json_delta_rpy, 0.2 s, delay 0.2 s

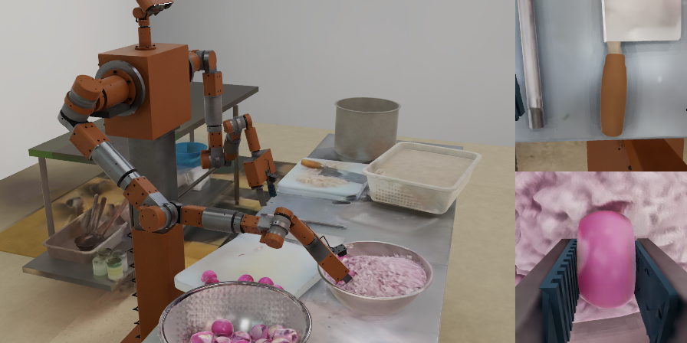R 721 -264 119, 45 49 -75, 66 -75 -10, 25. L 350 185 115, 27 -2 -96, -3 -100 1, 87. Camera 988 -1677 933, -32 88 -34, 94 34 0

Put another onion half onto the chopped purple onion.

{"right": {"position": {"x": 0.7, "y": -0.9, "z": -3.3}, "rotation": {"roll": 0.1, "pitch": -0.3, "yaw": 0.0}, "grip": 0.00}, "left": {"grip": 1.00}}
